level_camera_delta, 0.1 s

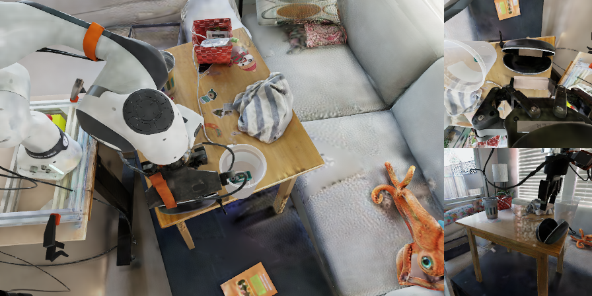R -105 707 295, 0 99 15, -96 4 -27, 75. Camera 838, 0 89 45, 100 0 0

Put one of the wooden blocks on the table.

R455518567492474497485
